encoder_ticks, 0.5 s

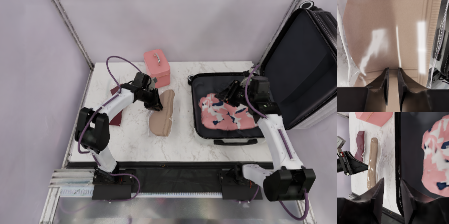R joints 1 65 60 -30 -26 35, 315 -199 256, 72 47 -50, 0 -73 -68, 28. L joints -22 100 74 -35 24 -26, 332 81 125, 26 -55 -80, -11 -83 54, 13. Camera -171 15 960, 50 2 -87, 1 -100 -2
2064,2786,2726,1712,1756,2448,28,1799,3181,2887,1650,2319,1747,13

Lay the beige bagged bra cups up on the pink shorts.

2115,2999,2713,2075,1423,2750,27,1870,3096,2724,2068,2616,1402,0
